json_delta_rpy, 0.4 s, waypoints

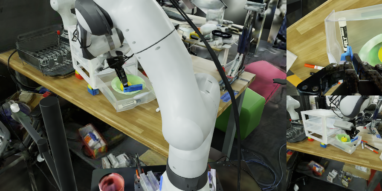R 554 166 149, -4 -28 -96, 97 23 -11, 6. Camera -531 169 793, 84 -7 -54, -8 -100 0

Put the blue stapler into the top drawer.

{"arm": {"position": {"x": 38.2, "y": -20.7, "z": 144.0}, "rotation": {"roll": 2.3, "pitch": -9.4, "yaw": 10.6}, "grip": 0.00}}
